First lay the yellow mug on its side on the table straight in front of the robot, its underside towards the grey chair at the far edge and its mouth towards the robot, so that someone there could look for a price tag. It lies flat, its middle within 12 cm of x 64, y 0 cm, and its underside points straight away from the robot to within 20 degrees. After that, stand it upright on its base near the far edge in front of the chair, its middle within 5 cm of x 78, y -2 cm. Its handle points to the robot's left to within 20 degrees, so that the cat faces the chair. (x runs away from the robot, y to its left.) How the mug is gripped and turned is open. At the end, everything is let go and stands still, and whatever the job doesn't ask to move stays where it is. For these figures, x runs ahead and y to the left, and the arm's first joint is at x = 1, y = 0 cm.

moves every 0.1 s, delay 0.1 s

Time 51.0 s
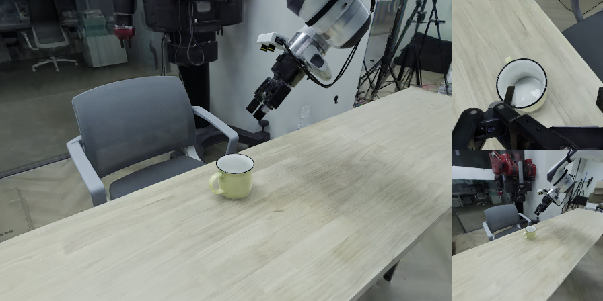C530 R511572416437574477487519597084e592478326

R507507495
R506505497
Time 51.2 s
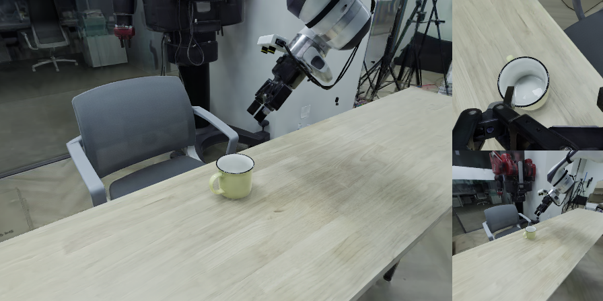C530 R512573415437574476487520597084e592478326

R504502498
hold
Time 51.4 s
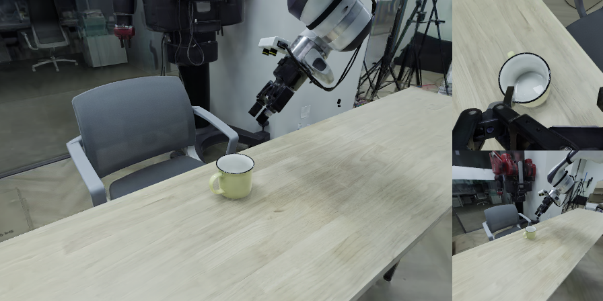C530 R513574415438575476487520597084e592478326

hold
hold
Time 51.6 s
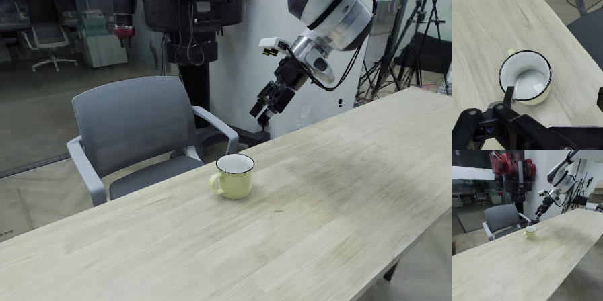C530 R513574414438575476486519597084e592477326

hold
hold
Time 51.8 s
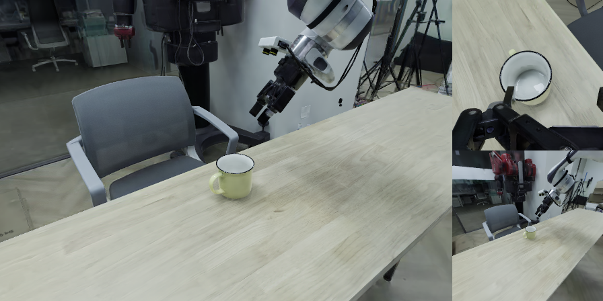C530 R513574414439575476486519597084e592477326

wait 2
R499500501
R498500501
R498500501
R498500501
R498500501
R498500501
R498500501
R499500501
R499501501
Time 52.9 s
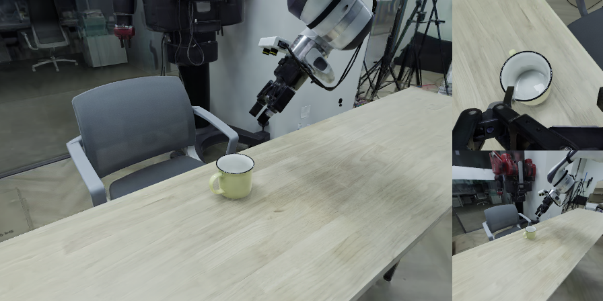C530 R513574414439575476486519597084e592477326

hold
hold
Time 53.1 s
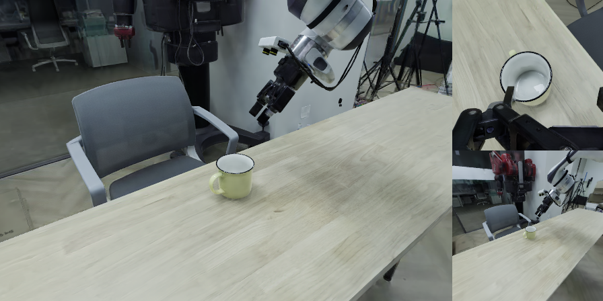C530 R513574414438575476486519597084e592477326

hold
hold
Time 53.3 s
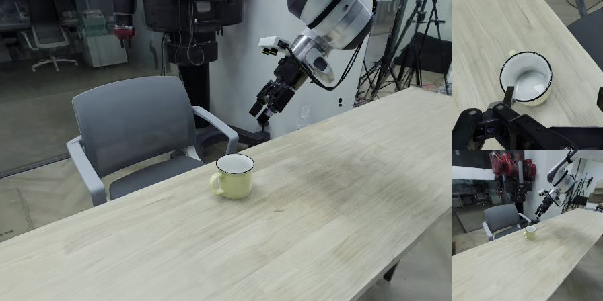C530 R513574414438575476486519597084e592477326

hold
hold
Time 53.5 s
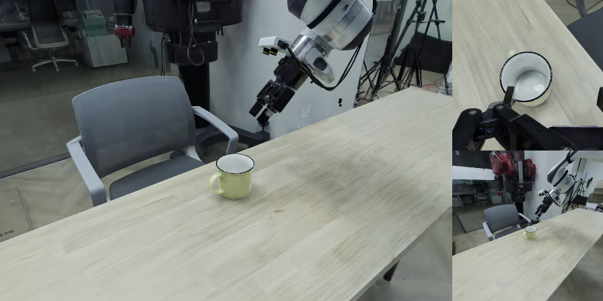C530 R513574414438575476486519597084e592477326

hold
hold
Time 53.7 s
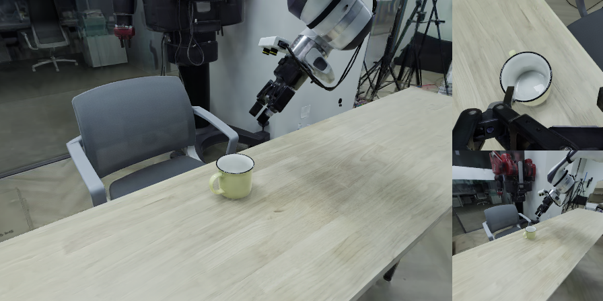C530 R513574414438575476486519597084e592477326

hold
hold
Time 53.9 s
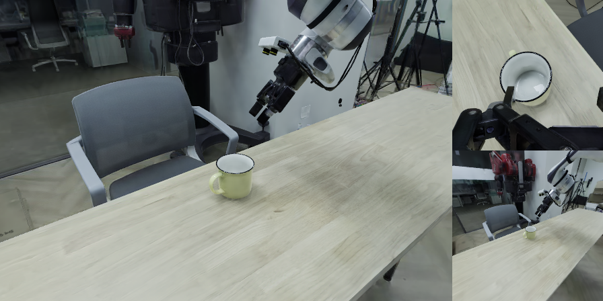C530 R513574414438575476486519597084e592477326

hold
hold
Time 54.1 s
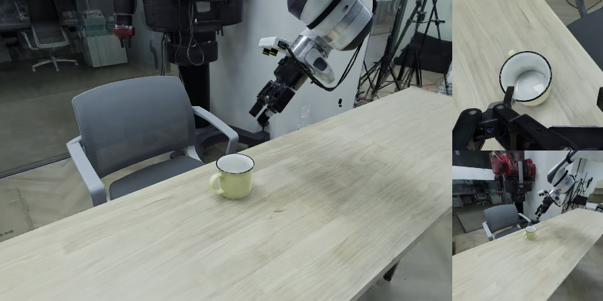C530 R513574414438575476486519597084e591477326

done
